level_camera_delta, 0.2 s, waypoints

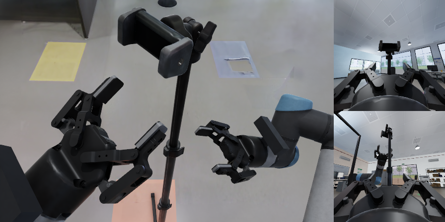R 104 448 278, -83 -49 -27, -30 -1 95, 85. L -27 233 206, 68 -50 54, 63 2 -78, 85. Camera 1242, 3 76 64, 100 -4 0

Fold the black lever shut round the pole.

R502502501500501500500 L498502500499501500501
